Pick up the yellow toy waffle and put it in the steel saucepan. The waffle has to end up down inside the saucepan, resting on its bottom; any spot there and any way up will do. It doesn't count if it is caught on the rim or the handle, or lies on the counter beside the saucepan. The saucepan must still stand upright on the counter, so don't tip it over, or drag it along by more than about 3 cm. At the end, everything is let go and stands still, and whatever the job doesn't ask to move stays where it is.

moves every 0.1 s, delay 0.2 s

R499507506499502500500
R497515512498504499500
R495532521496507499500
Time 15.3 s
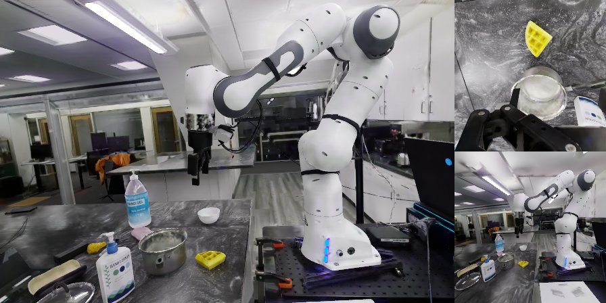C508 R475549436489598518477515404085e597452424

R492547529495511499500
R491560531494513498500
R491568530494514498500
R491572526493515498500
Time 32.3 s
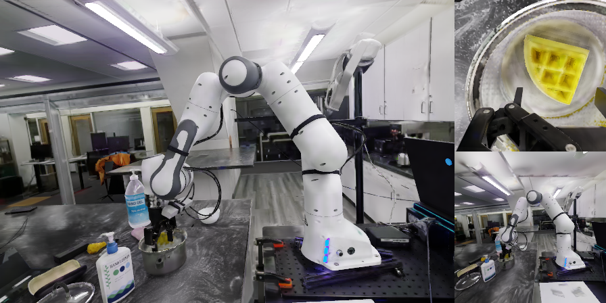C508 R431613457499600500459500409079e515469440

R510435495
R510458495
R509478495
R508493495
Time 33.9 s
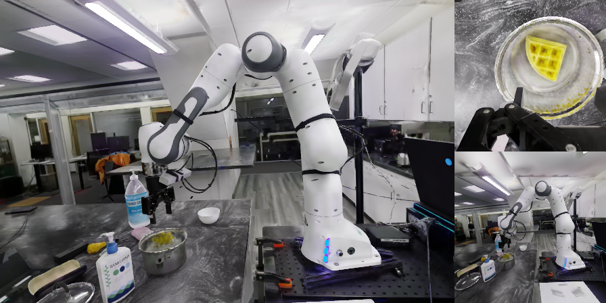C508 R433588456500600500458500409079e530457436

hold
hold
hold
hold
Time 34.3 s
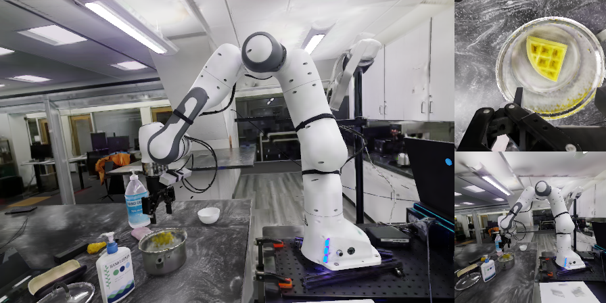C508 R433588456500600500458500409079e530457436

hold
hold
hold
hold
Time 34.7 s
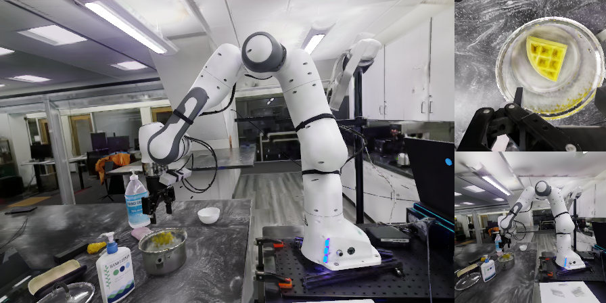C508 R433588456500600500458500409079e530457436

hold
hold
hold
hold
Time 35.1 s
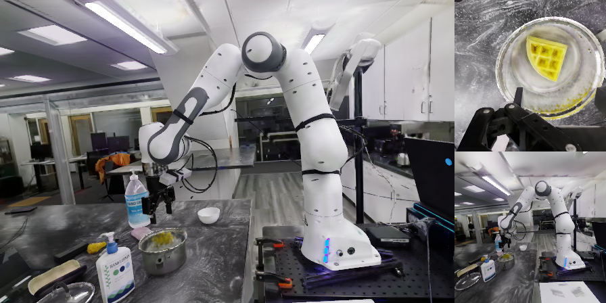C508 R433588456500600500458500409079e530457436

hold
hold
hold
hold
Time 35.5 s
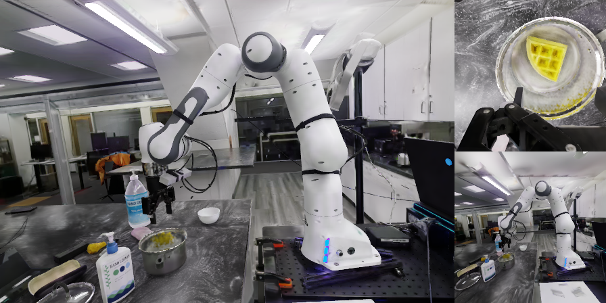C508 R433588456500600500458500409079e530457436

done
